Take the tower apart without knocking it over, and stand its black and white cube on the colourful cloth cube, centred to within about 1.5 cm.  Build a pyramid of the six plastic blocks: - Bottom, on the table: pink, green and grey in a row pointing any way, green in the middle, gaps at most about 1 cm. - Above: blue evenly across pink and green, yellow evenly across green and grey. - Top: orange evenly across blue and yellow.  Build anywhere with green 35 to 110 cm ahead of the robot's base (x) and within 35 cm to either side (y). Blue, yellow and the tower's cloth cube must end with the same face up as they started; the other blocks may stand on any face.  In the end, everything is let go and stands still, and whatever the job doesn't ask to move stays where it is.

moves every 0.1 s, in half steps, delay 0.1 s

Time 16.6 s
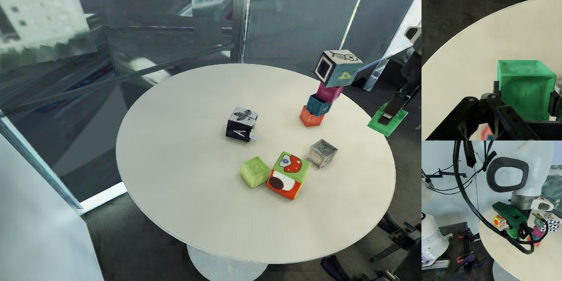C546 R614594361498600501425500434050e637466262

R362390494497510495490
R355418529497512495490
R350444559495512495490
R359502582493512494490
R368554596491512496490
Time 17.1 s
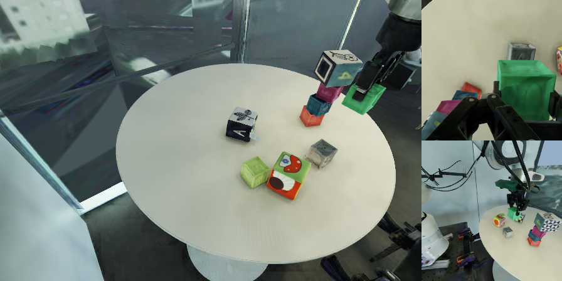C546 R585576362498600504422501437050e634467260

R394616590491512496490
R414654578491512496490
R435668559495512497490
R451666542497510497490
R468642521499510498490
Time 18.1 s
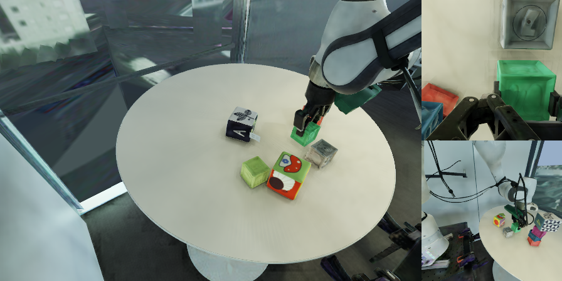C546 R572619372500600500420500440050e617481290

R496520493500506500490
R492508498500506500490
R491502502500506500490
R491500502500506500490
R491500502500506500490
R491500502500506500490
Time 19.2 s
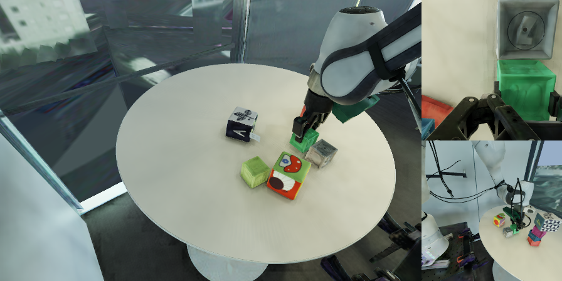C546 R572622370500600500418500442050e616482291

R503502505
R503504503
R502504500
hold
hold
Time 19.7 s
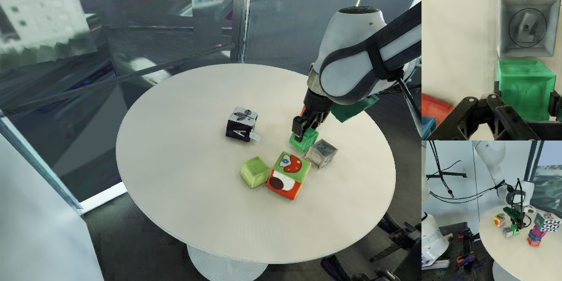C546 R572623371500600500418500443050e616482291

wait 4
R506500493
R510500486
R512504482
R513508478
R512508482
R510508486
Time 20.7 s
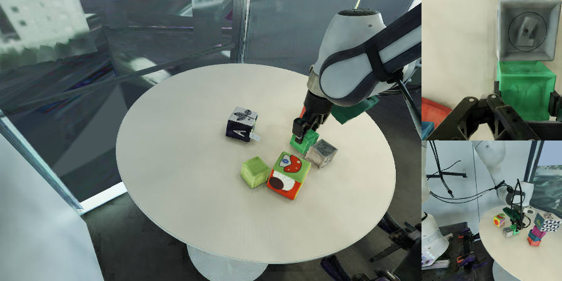C546 R573624370500600499418500443050e616482291

R506506491
R504504493
R503502495
R503502495
R503502495
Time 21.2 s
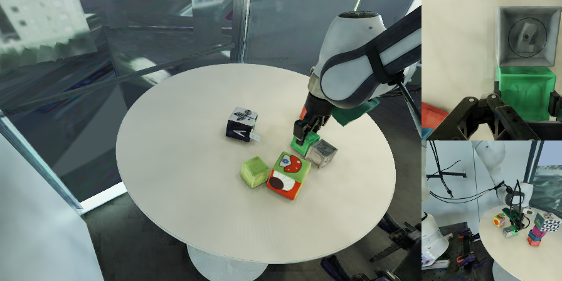C546 R573625369501600499418500443050e616482291

R503502495
R503498497
R502496499
R500494498
R500494498
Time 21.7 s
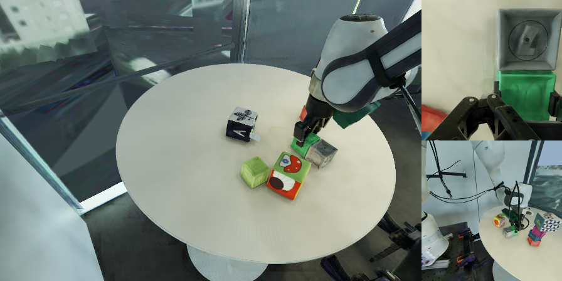C546 R574625369500600500418500443050e616482291

R500494498
R500494498
R500496498
hold
hold
hold
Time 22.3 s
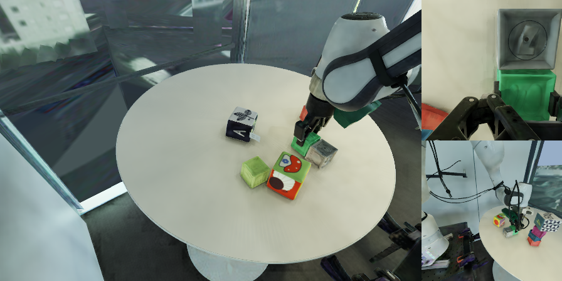C546 R574625369500600500418500443050e616482291

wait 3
R500504500
R500508500
R500506500500500500537
R500506500500500500537
R500506502500500500537
R500506502500500500532
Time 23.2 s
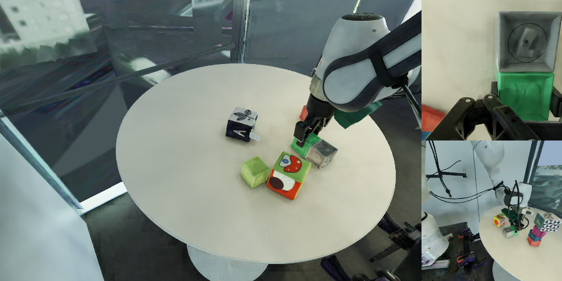C546 R574625368500600500418500442064e616482291

R500506502500500500523
R500506502500500500515
R499506504500500500506
R499504504
R499504504
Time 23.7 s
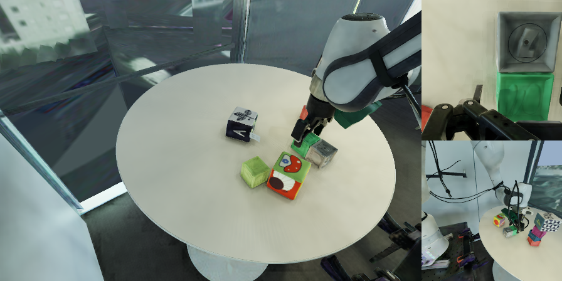C546 R574625368500600500418500442087e616482291

R499504504
R499504504
R499504504
R499502504
R499500504
R499486504
R499470504
R496438499
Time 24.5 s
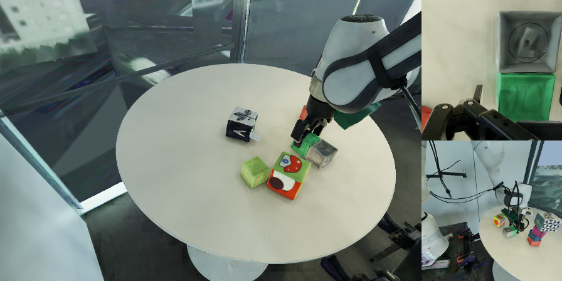C546 R574625368500600500418500442087e616482290

R494408492
R467382467499504498500
R437366444497506497500
R399388416497510497500
R374416398497512497500
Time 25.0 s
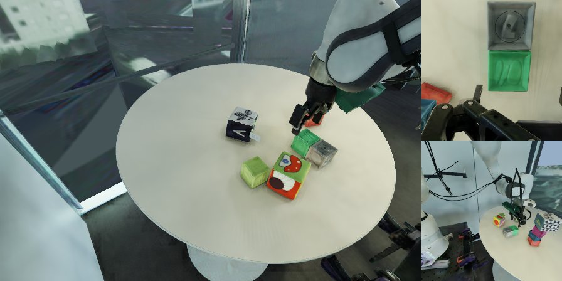C546 R567611368499600501418500443087e618477285

R366460390497514495500
R367494392497516495500
R384518407497514493500
R399532425497514493500
R422544449498512491500
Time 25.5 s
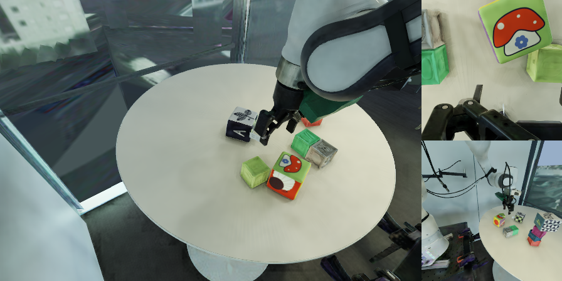C546 R541605349497600500415498447087e614475277

R435550464499510494500
R457548482501508494500
R471544493501508494500
R485528501503506497500
R491514504503506497500
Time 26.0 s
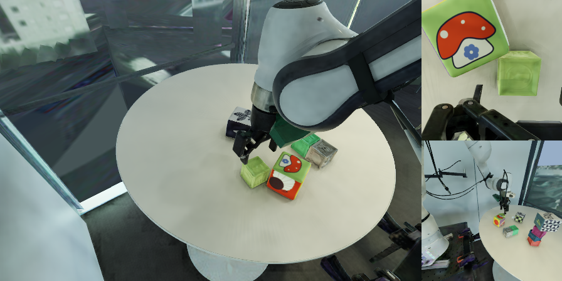C546 R531613341499600498414498449087e607479279

R495504503503504497500
R497498503503504497500
R498496501503504497500
R498498500503504497500
hold
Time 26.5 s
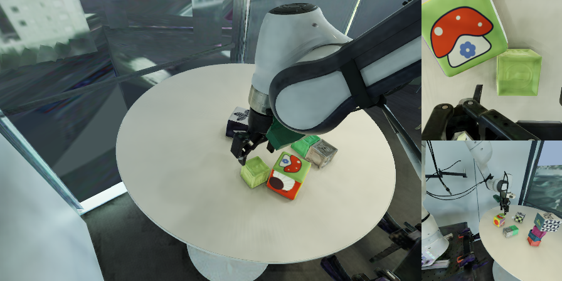C546 R530615342499600499413498450087e606480280

hold
hold
hold
hold
hold
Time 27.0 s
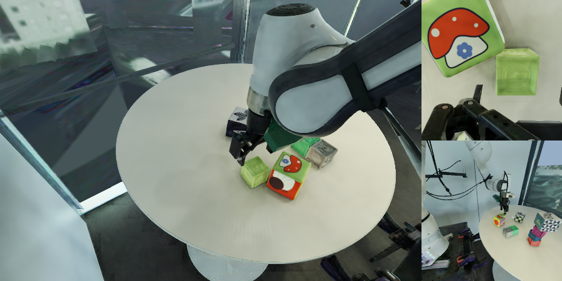C546 R529615342500600500413500451087e605480280

hold
R501514502
R499528504
R499548504
R499564504
R496552507
R494534509
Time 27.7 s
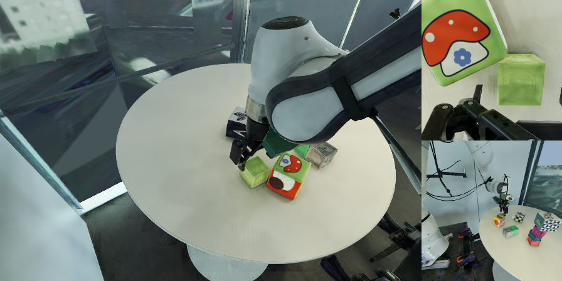C546 R530621341501600498413500451087e603482282

R492514508503498503460
R491500510505498503460
R494496509505498503460
R497498505503500503460
R500500502501500502460
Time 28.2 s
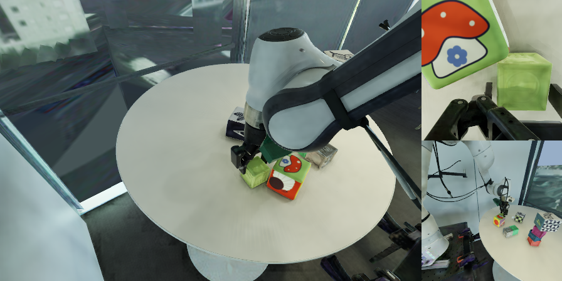C546 R529624342501600500413500451062e602485284

R502500499500500500460
R503500497500500500460
R503502497500500500460
R503502497500500500460
R503502497
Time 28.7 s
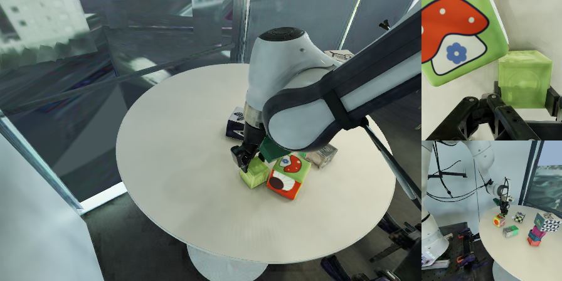C546 R529623342500600500413500451050e602484283

R503502497
R503502497
R503502497
R499486498
R496470501
R486434505
R477398509
R487350511
R500316508497498497490
R536304513496496499490
R567308520494494499490
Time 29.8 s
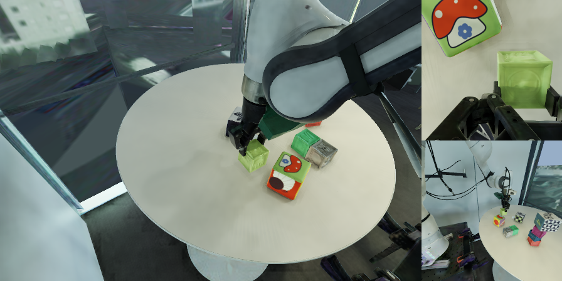C546 R527605345500600503413501450050e607479278

R613352535494492501490
R647396547492490500490
R668460552492488500490
R675508550492488500490
R659546542492488500490
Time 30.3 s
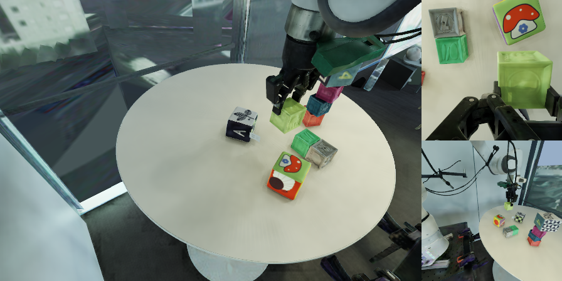C546 R548584356501600503414502448050e620471270

R639568539495488503490
R606578531497488505490
R582582526497490505490
R549578520497492505490
R525576516497492503490
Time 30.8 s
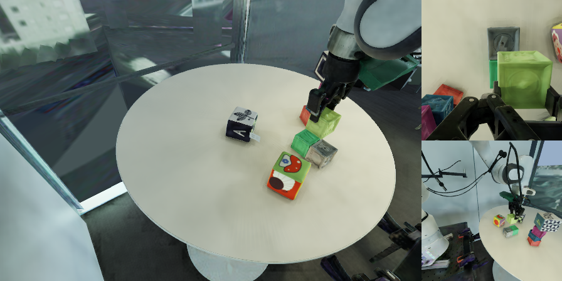C546 R574597363502600501416502445050e624471273

R505560512497494503490
R496546509497494503490
R492524508499494504490
R492508508499496506490
R492496508499496506490
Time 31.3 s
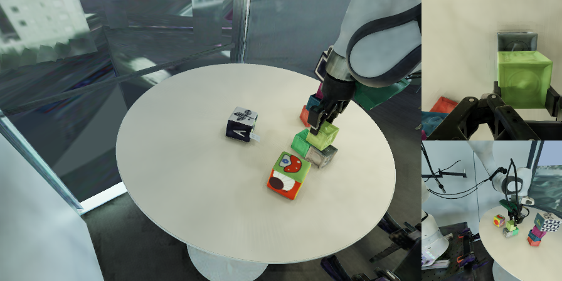C546 R577608364502600501417502444050e622473278

R492492506499496506490
R492492506499496504490
R492492506499496504490
R494492507
R494492507
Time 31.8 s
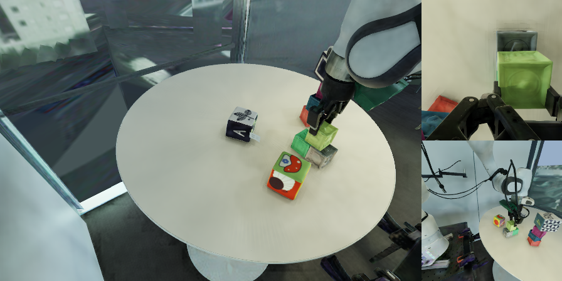C546 R577608364501600501418501443050e622473279

R497494505
R498496501
hold
hold
hold
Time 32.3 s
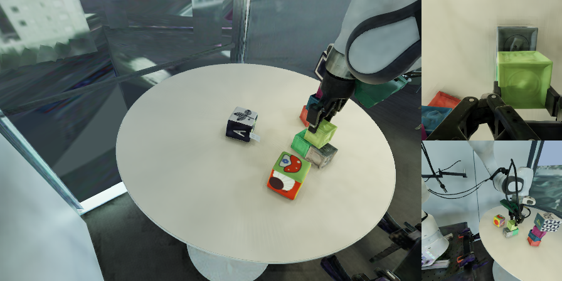C546 R576608365500600501418501442050e622473279

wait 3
R500506498
R500510500
R498514500
R498516500
R498514500
R498512501
R497508503500500500537
R497508503500500500537
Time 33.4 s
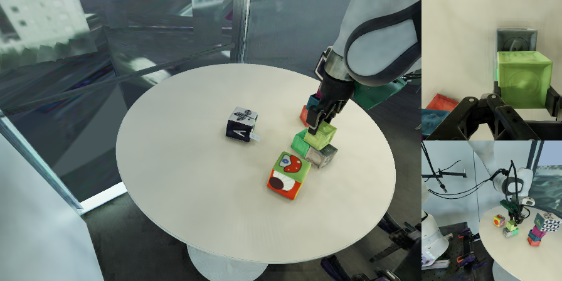C546 R576609364500600500418500442050e622474279

R497508503500500500537
R497506503500500500532
R497506503500500500523
R499504504500500500515
R499502504500500500506
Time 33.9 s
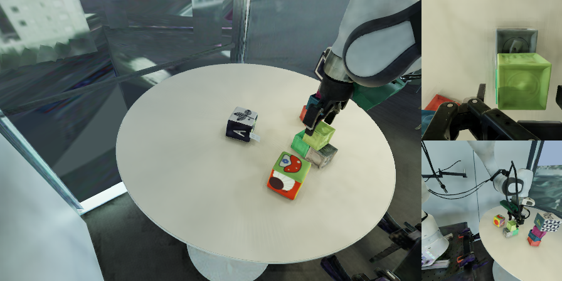C546 R576609365501600500418500442084e621474280

hold
hold
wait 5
R500486498
R500472498
R500440498500502500500
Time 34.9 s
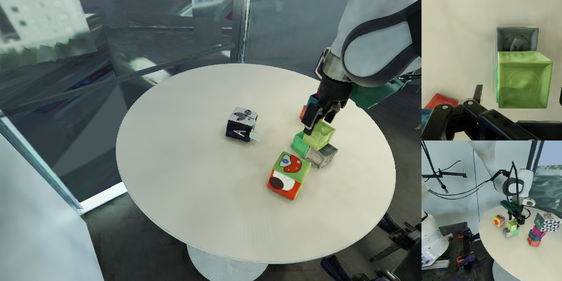C546 R576609365501600500418500442087e621474280

R503410495
R509368498500512500500
R514340503500520500500
R524326518500532500500
R533324533498538500500
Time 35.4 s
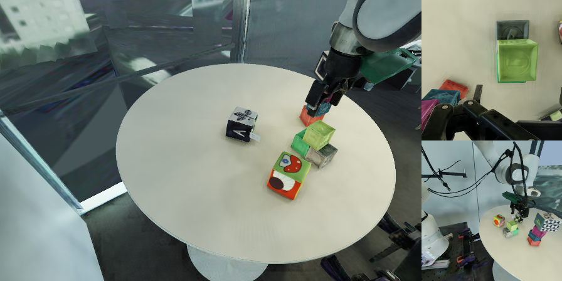C546 R575592368500600500416500446087e625471274

R546340558499544498500
R553358578499548498500
R560392603497548497500
R565420618497548497500
R561462625497542497500
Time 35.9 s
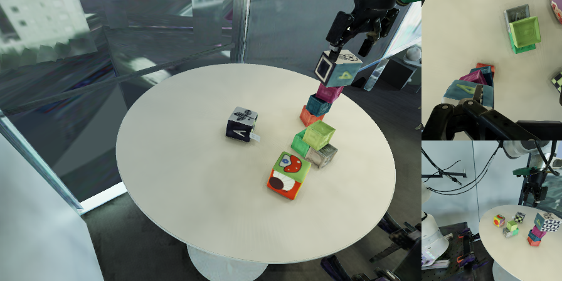C546 R584563381499600502405499468087e630469271

R554496626495536497500
R541530604495530497500
R529550585495524495500
R514552555495518495500
R504544534497514495500
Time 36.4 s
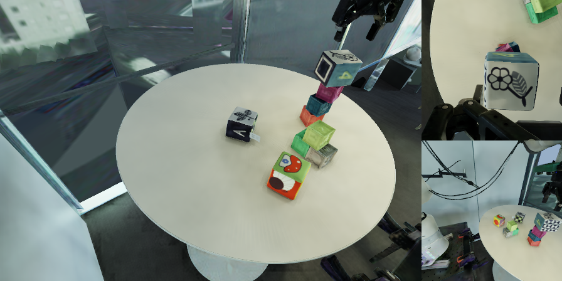C546 R594565400499600500401499486087e627474283

R499524520499512498500
R499508514500510498500
R500498510502508499500
R500494508502508499500
R501496506502508499500
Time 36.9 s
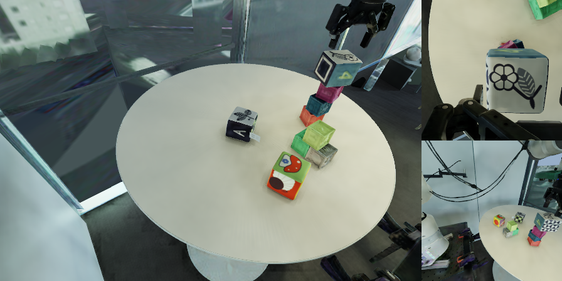C546 R594568402500600499401500488087e626477287

R503496507502506499500
R501498504
hold
hold
hold
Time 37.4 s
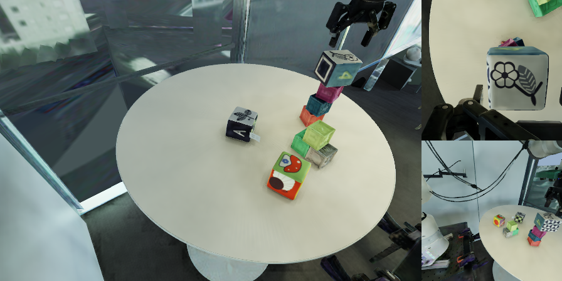C546 R594567403500600500400500491087e625477287

hold
hold
hold
R504502501
R504502501
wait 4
R501510504500496500500
R500522508500494500500
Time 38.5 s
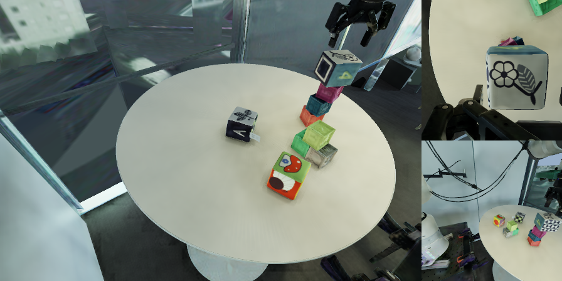C546 R594568403500600500400500491087e625477288

R499534506500492500500
R499544504498492500500
R500548500498492500500
R500548498500494502500
R501540496500494502500
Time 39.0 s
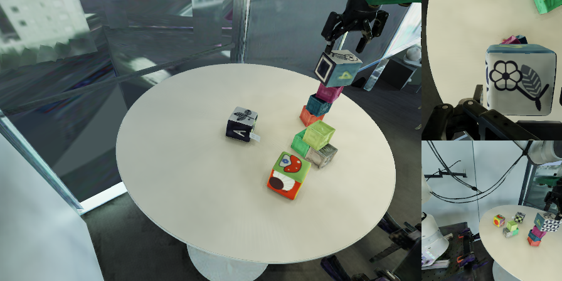C546 R594575404501600500401501489087e624479290

R499534494500494502500
R500520490500494502500
R501508488
R501502488
R498498489
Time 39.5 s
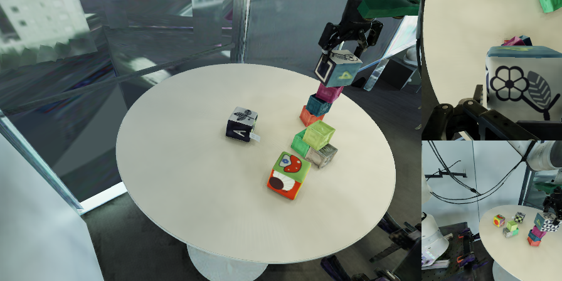C546 R594579404501600500401501489087e623480291

R498496489500496502460
R498494489500496502460
R498494489500496502460
R499494487500496502460
R499480487500496502460
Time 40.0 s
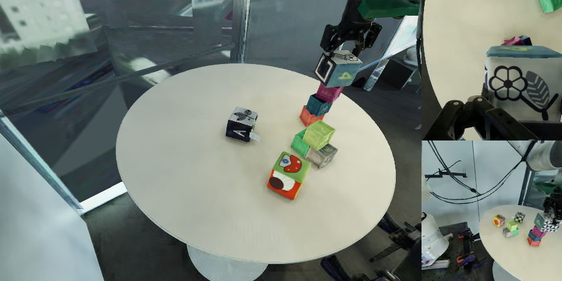C546 R594579405501600500401501489073e624479291

R499466487500496502460
R498432483500494502460
R495404478498494501490
R470400435496484501490
R446406397496474501490
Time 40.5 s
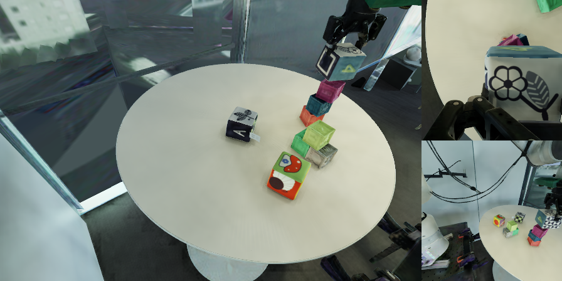C546 R594572404500600502401501486073e625477288

R424440361496462499490
R414472334496456499490
R417504320495450497490
R423522321497446497490
R427536331500444500490
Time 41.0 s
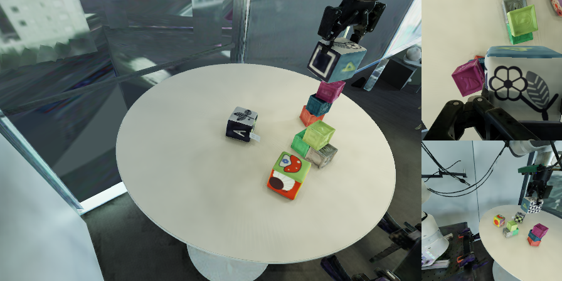C546 R577563381500600500407500463073e627471274

R430544337502442500490
R432556344502442500490
R435564349502444500490
R442574363502450500490
R449582379502456500490
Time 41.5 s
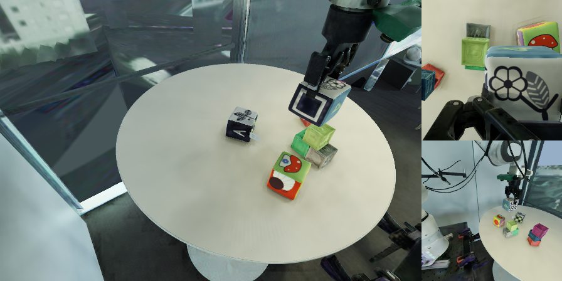C546 R560574352500600499426500432073e629467262

R462586407502464500490
R474588428502470500490
R487580458502478500490
R494576480502484500490
R499562496500492500490
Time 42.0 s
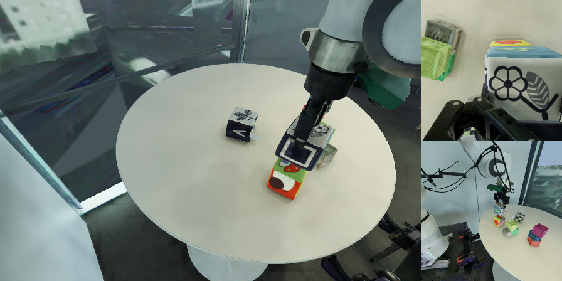C546 R552590335500600500442500419073e627467260

R499548504
R499528506
R496514507
R499504506
R499500506
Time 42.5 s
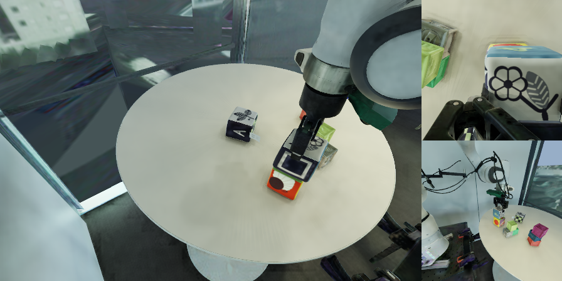C546 R552597334501600500444500417073e624468263

R499500506
R499500506
R499500506
R499500504
R499500504
R499500504
R499500504
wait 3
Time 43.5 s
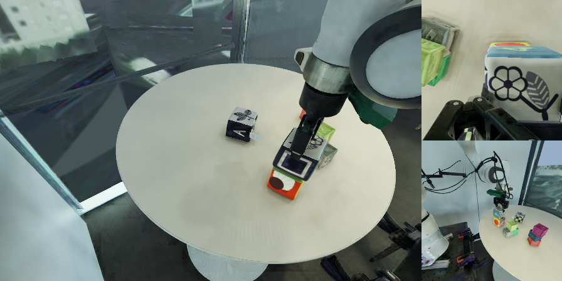C546 R552597335500600500444500417073e624468263

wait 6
R500502500
R500504500
R500506500
R500506500
R498508501
R498506501
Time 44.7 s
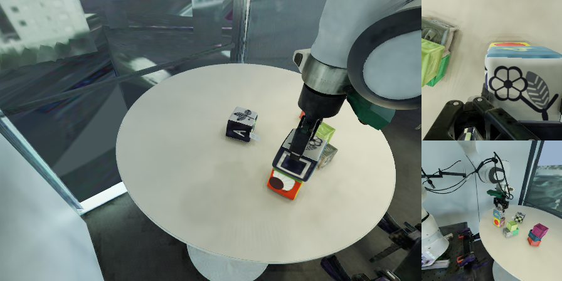C546 R552598335501600500444500417073e624468264

R498504501
hold
hold
hold
hold
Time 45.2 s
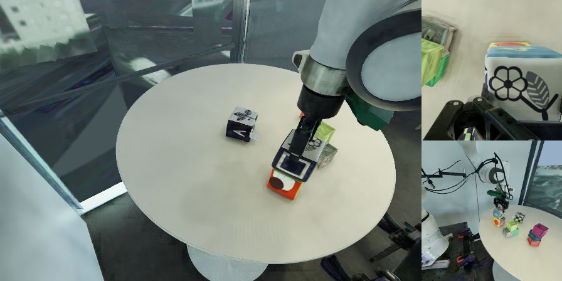C546 R552598335501600500444500417073e623468264

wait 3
R500504500
R500506500
R500506500500500500514
R500506498500500500514
R500504498500500500514
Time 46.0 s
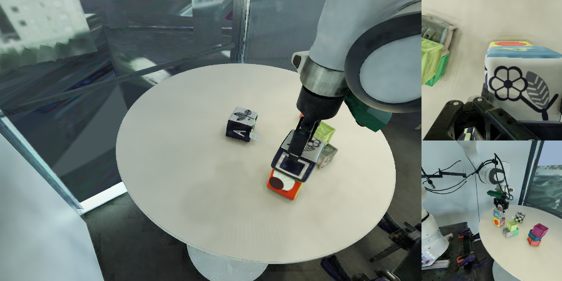C546 R552599335500600500444500417075e623469265

R502502499500500500510
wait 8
R502486499
R500472500
R502438500
R503408503
